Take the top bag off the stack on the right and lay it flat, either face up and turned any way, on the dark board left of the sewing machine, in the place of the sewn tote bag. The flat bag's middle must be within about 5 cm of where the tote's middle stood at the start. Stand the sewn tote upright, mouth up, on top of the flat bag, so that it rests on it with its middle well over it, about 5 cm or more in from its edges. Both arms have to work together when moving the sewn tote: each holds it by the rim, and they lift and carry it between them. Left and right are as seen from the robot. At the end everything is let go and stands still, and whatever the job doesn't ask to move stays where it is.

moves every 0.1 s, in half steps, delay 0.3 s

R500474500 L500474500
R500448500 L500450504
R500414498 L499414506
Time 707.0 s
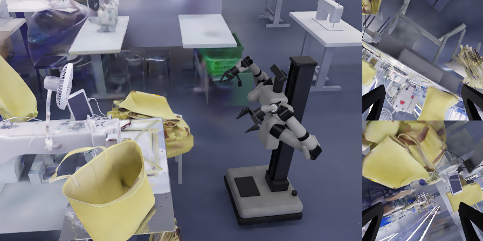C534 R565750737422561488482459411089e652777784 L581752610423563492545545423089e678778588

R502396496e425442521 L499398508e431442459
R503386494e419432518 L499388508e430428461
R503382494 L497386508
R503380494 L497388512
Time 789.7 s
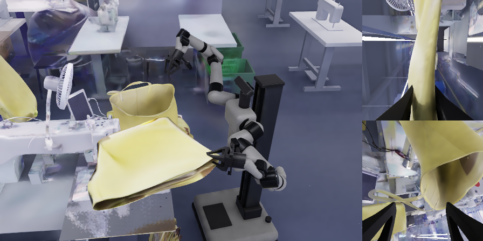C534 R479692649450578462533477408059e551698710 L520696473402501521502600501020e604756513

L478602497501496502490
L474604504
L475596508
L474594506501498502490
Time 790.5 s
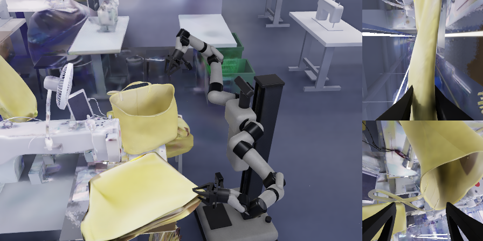C534 R479692649450578462533477408059e551698710 L508739471401503517503600500020e607768517

L447536516498500508490
L443524515498500508490
L454518514499500506490
L467514511501500506490
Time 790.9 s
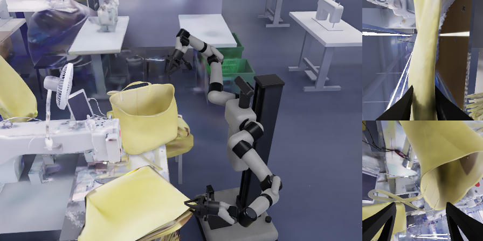C534 R479692649450578462533477408059e551698710 L497758473401504516504600500020e604774519

L485516503501500506490
L494518499
L501508496
L500496500
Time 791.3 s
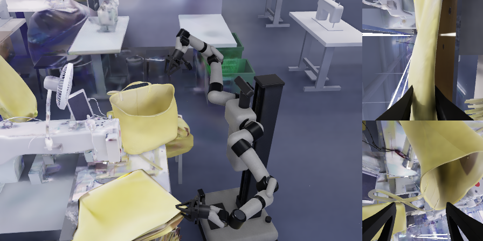C534 R479692649450578462533477408059e551698710 L492765475401502517502600500020e601775519

L500490500
L498492500
L498494500
L500492500
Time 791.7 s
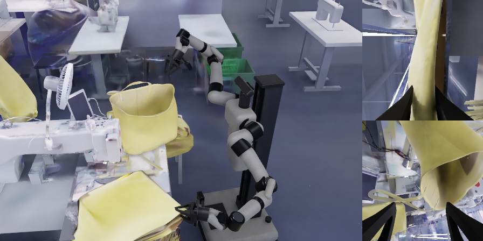C534 R479692649450578462533477408059e551698710 L492766474401501517501600501020e600775519

L500494500
L500494502
L500494502
L500496500
L500496500
L500494502
L500496502
L500496500
L500496500
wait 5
L500504500
L500510500
L500510500
L500514498
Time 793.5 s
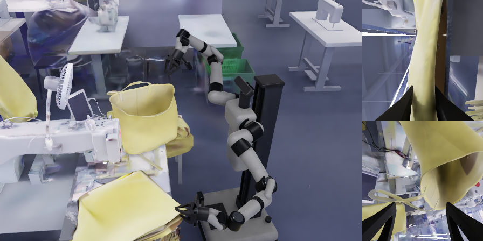C534 R479692649450578462533477408059e551698710 L492765474401500517500600501020e600775519

L500516498
L500512498
L500514498
L500518498
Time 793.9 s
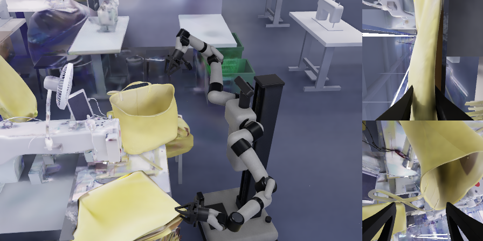C534 R479692649450578462533477408059e551698710 L491767475401500517500600500020e600776519

L500516498
L500518498
L500522498
L502520499
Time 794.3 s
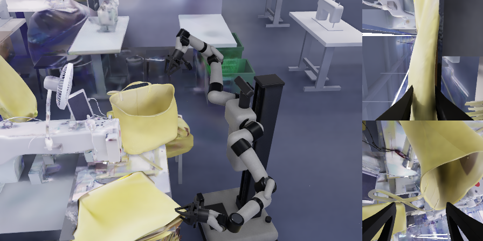C534 R479692649450578462533477408059e551698710 L491768475401499517499600501020e599776519

L502524499
L502530500
L500530500
L500500500500500500490
